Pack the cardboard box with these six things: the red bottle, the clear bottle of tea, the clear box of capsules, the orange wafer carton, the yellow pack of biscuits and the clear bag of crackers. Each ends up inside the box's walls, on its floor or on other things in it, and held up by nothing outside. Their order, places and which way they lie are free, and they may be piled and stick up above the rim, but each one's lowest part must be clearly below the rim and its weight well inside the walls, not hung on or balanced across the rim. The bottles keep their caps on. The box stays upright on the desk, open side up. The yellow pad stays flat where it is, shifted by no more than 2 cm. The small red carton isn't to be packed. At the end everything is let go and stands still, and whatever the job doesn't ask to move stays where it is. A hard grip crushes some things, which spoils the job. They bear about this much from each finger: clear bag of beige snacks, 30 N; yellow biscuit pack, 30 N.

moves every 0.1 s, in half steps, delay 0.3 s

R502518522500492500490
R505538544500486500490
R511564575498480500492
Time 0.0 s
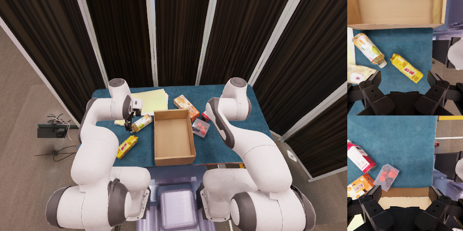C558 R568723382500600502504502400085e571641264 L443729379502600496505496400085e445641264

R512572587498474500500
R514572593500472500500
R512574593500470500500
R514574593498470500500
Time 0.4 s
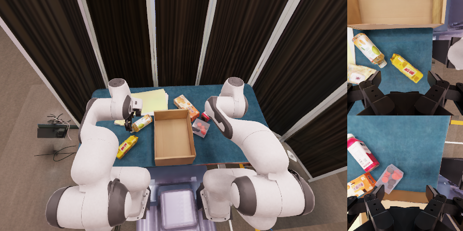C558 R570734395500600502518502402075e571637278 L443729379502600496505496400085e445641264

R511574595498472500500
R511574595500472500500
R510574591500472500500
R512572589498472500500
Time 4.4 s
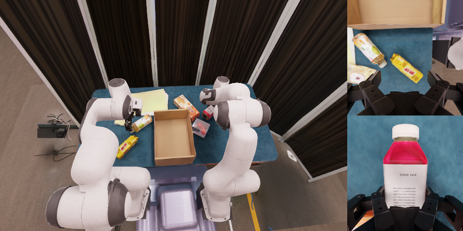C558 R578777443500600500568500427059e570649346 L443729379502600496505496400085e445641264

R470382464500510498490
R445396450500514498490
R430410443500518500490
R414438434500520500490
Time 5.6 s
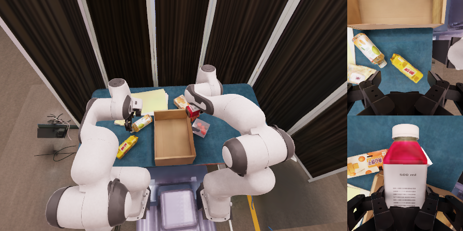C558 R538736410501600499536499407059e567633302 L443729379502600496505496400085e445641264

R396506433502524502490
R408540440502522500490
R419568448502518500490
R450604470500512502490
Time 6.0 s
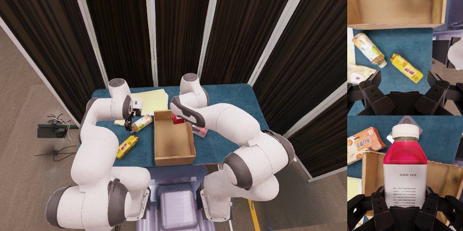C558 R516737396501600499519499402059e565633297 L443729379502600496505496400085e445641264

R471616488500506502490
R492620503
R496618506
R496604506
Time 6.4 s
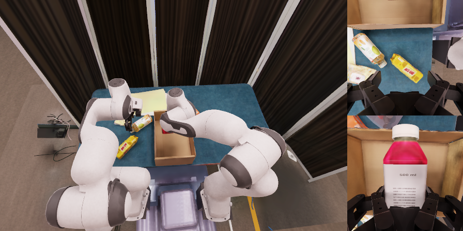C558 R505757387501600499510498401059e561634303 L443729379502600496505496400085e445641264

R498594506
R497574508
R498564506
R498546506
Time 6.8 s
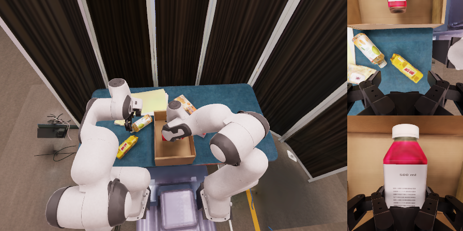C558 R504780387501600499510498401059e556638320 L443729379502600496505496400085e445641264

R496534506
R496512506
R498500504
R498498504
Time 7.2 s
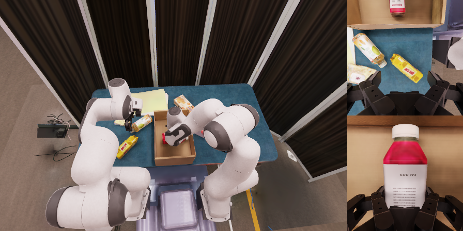C558 R505791387501600499510499401059e554641331 L443729379502600496505496400085e445641264

hold
hold
hold
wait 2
R500498500502500500514
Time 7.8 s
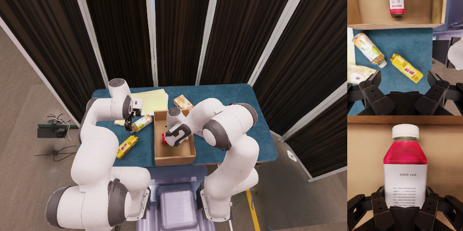C558 R504792387501600499510499400059e553642332 L443729379502600496505496400085e445641264

R500498500502500500509
R500496498500500500509
hold
R502502496
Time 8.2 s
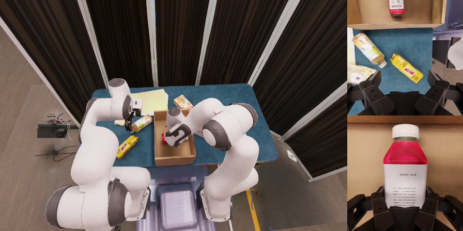C558 R504791388500600500510500400064e553642332 L443729379502600496505496400085e445641264

R500504498
R500504498
R500502498
hold
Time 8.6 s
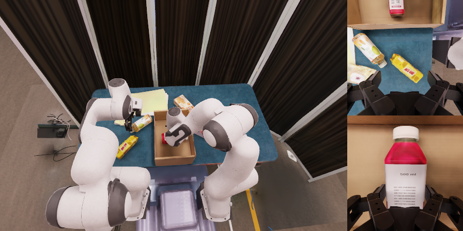C558 R504791388501600500510500400068e553642331 L443729379502600496505496400085e445641264

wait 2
R500476500 L501522518500490500490
R500450500 L501546538502482500490
R508404507500504500500 L504580564502472502493
R515382509500508500500 L505592577502464502500
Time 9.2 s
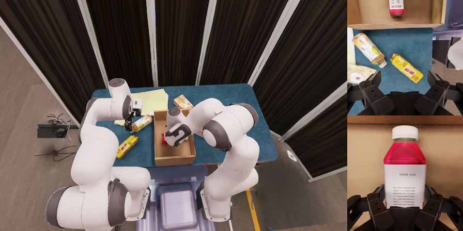C558 R504790388500600500510500400068e554640328 L443730380502600496508496400082e445640268

R534380528500516500517 L506596585502462502500
R547392543500522500517 L504594584502462502500
R566420565498532500515 L504592582502462502500
R575434575498538500506 L504590580502464502500
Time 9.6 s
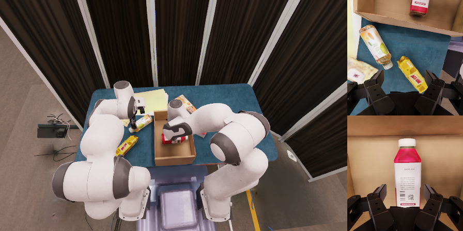C558 R507768391500600501503501400070e559636315 L444748394501600498532497405075e446635287

R582458584498542500500 L503578570502468502500
R584472588500544498500 L502566560502472502500
R588490590500546498500 L501548544502480502500
R588496592500546498500 L500540536500484502500
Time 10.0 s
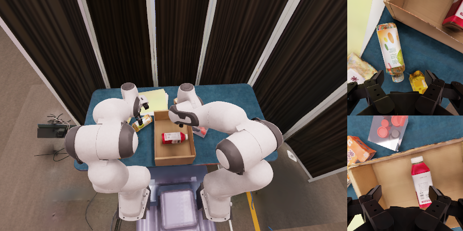C558 R522753406499600500475500403085e563634310 L444767410501600499556499417075e445635313

R586498590498546500500 L499520520500492500500
R584498590498544498500 L499506508
R573500579500538498500 L498496498
R565500569500534498500 L500498498
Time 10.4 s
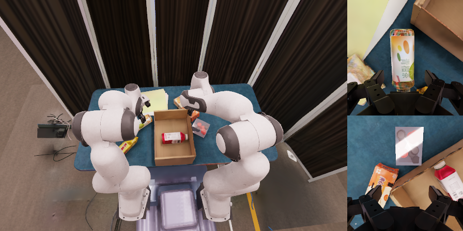C558 R541752425499600500443500418085e565636320 L445776417500600500565500424075e444638326

R549500551500526500500
R541498543500520498500
R519498521500510498500
R504498506
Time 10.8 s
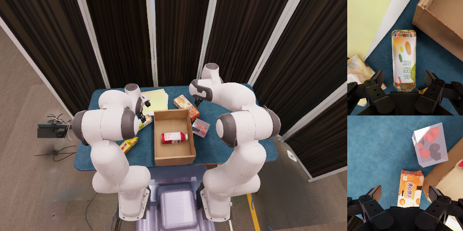C558 R555752439499600500425500434085e568639330 L444775417500600500565500424075e444638327

hold
hold
hold
hold
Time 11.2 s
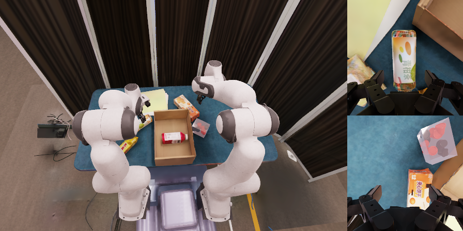C558 R557752442500600500422500438085e568641333 L444775417500600500565500424075e444638327

L500518500
L502538502500496500500
L502554504
L500556504
L498548504
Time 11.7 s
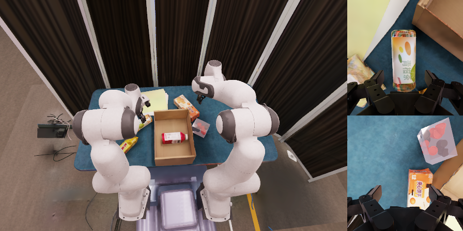C558 R558752442500600500422500438085e568641333 L445778417501600499566499425075e444639330

L498544502
L498536502
L500528502
L498512502500500502460
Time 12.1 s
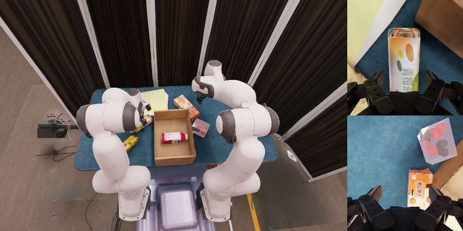C558 R558752442500600500422500438085e568641333 L445789417501600499566499425075e443643337

L498502502500500502460
L498496500500500502460
L500496500500500502460
L500498498500500502460
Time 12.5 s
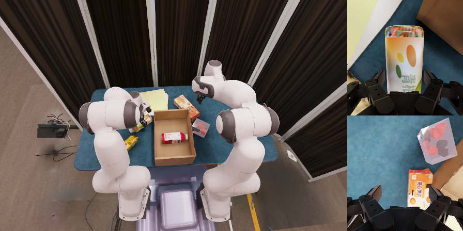C558 R558752442500600500422500438085e568641333 L445793418501600499566499425063e443645341

L498498500500500500460
L498498500500500500460
hold
hold
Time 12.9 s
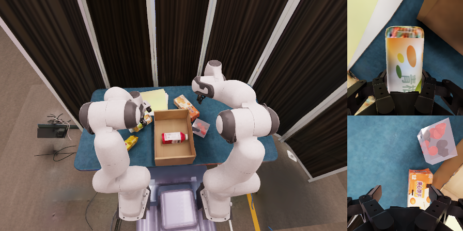C558 R558752442500600500422500438085e568641333 L445793418500600499566499425056e443644340

hold
L498472502
L498446506
L495402510
L495382512
L495372510
L497372510
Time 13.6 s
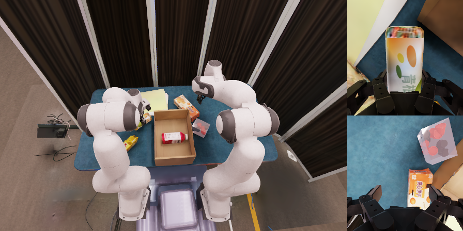C558 R558752442500600500422500438085e568641333 L444783418500600500566500425056e443641333

L521384489500508498490
L544392471500514500490
L578430439500520500490
L593462424500526500490
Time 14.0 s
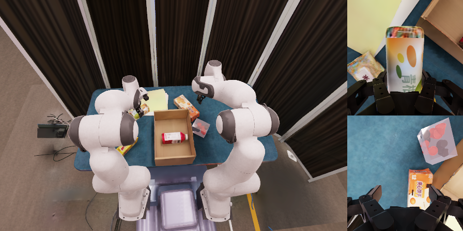C558 R558752442500600500422500438085e568641333 L443756419500600500565500424056e445635315

L600494417500526498490
L596500418500526498490
L596496422502526498490
L598496421502526498490
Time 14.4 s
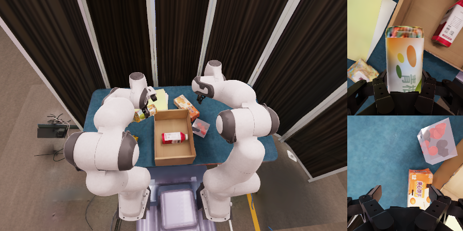C558 R558752442500600500422500438085e568641333 L461746404499600499550499413056e448633298

L598496419500526500490
L598498419500526500490
L598506423500524500490
L598516423500524498490
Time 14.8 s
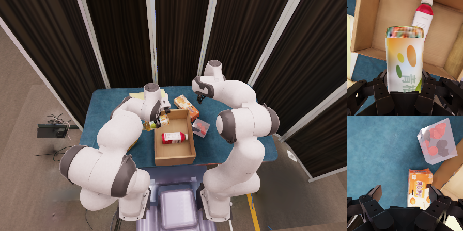C558 R558752442500600500422500438085e568641333 L481746387499600499531500405056e448635284

L583552434500520498490
L570582449502516498490
L538614475502510498490
L523622492
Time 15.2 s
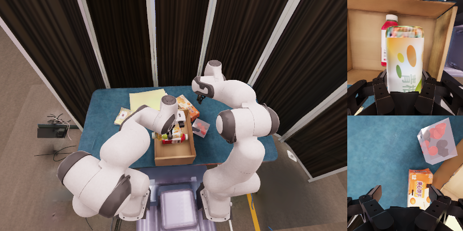C558 R558752442500600500422500438085e568641333 L501750370499600499514499401056e448635281

L508608507
L504598506
L506576506
L506566504
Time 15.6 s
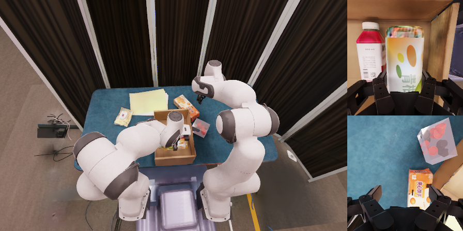C558 R558752442500600500422500438085e568641333 L505775366500600499509499400056e453634296

L506546506
L506536506
L506516506
L504504504
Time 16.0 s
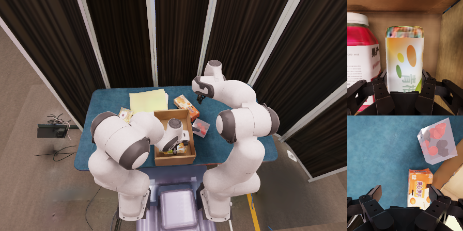C558 R558752442500600500422500438085e568641333 L505789366500600499509499400056e459636314

L504496502
L504498502
L504500500
L504500500
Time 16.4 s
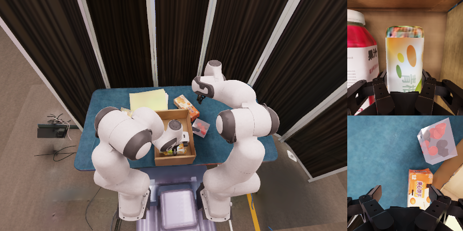C558 R558752442500600500422500438085e568641333 L505791367500600500509500400056e459637319

L504500500
hold
hold
L502500500500500500514
L502498500500500500511
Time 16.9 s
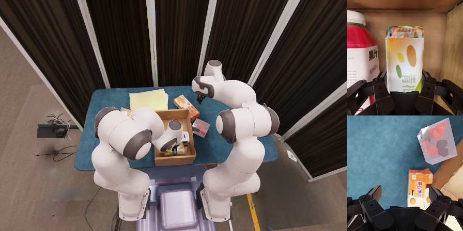C558 R558752442500600500422500438085e568641333 L506791367500600500509500400056e459637319

L500498500500500500511
L498498498500500502505
L496500496
hold
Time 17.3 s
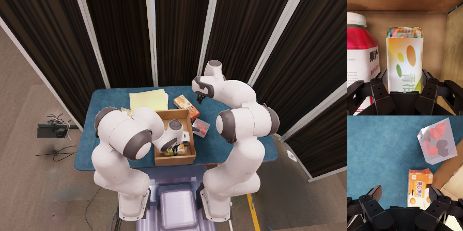C558 R558752442500600500422500438085e568641333 L506790367501600500509500400067e459637319

hold
hold
hold
hold
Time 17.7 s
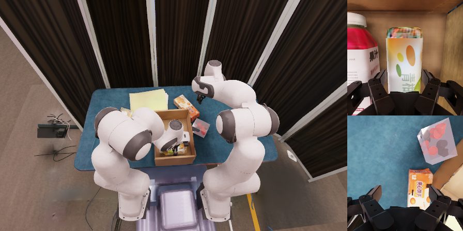C558 R558752442500600500422500438085e568641334 L506791367500600500509500400066e459636315

R481500509 L500474500
R463502517 L500450500
R429510535 L490408499500496500500
R413520546 L480388497498492500500
R410542550 L456382499498484498510
R417560546 L438392502498478498510
R444580534 L407418506498470500507
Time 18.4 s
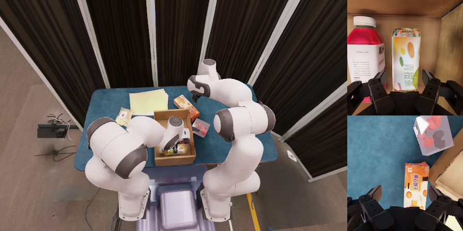C558 R545753447500600500422500438085e565644339 L504774367499600501513501401066e455635298

R460588527 L395434507498462500500
R483580515 L381458508500456500500
R491570511 L377472508500454500500
R498550506 L377488508500456500500
